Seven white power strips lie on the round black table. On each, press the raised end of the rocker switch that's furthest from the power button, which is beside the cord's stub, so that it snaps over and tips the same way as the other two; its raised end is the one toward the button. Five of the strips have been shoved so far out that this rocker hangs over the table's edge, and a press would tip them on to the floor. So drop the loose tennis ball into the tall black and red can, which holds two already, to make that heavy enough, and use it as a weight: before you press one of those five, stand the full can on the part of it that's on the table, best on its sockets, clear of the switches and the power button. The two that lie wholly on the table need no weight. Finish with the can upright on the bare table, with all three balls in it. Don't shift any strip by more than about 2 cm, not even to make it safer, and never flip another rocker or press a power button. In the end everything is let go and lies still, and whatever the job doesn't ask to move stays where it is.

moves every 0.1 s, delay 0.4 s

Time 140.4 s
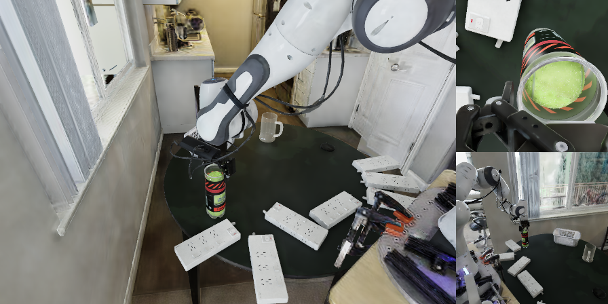C533 R486640420500600500423500563087e560502364

R501498498
R499489497
R497479495
R494461490
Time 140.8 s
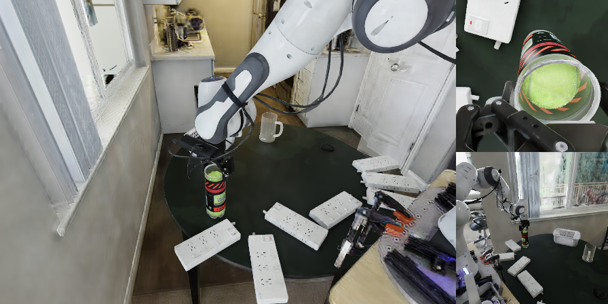C533 R486639420500600500423500563087e560502364

R492447487
R492439483
R494436481
R498445482
R502456485
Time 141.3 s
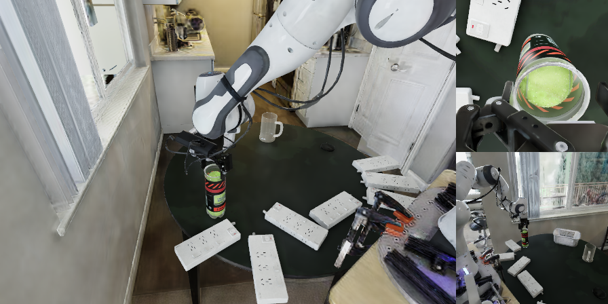C533 R482632418499600499422500563087e561498362

R506475491
R509489496
R510499499502502498500
R510502501502502499500
